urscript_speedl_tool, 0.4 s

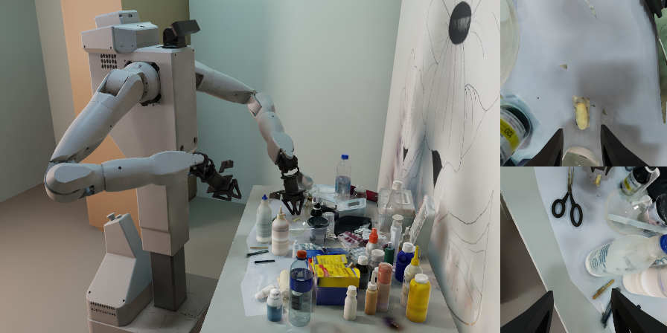R -60 708 1604, 59 74 33, 76 -35 -55, 47. L 190 852 1775, 17 95 -26, -52 31 80, 30. Camera 886, 0 34 94, 100 0 0

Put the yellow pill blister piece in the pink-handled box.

speedl(in_tool([0.000, 0.000, 0.000, 0.00, 0.00, 0.00]), a=5) # right
rq_move(119) # right
speedl(in_tool([0.000, 0.000, 0.040, 0.00, 0.00, 0.00]), a=5) # left
rq_move(165) # left
